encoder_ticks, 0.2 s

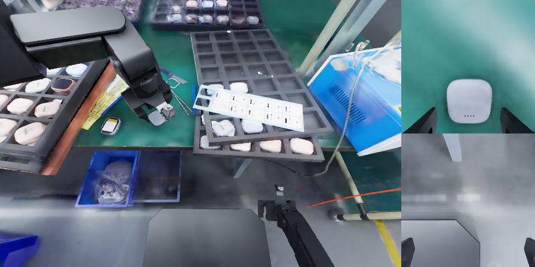R joints 21 8 -1 -72 -7 4 26, 306 -272 -362, 43 -1 -90, 0 -100 1, 99. L joints 78 -36 -91 93 47 -77 -56, 499 160 26, -1 0 -100, -67 74 0, 54. Torso joints 100. Base. Camera 219 25 399, 50 1 -87, 1 -100 -1
2283,2144,2032,1231,1965,2090,2344,99,2932,1643,1016,3109,2580,1170,1407,54,100,0,0,2048

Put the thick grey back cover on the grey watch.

2283,2144,2032,1231,1965,2090,2344,100,2932,1645,1016,3109,2570,1170,1408,56,100,0,0,2048
